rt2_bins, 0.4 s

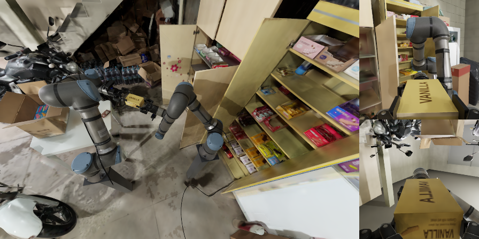R 434 99 432, 45 87 22, -88 47 -2, 79. L 470 167 470, -48 -88 -4, -88 48 -3, 80. Camera -324 -13 1188, 57 -20 -80, -21 -97 10

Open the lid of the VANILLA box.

0 128 128 128 128 128 128 76 130 127 132 142 152 129 78
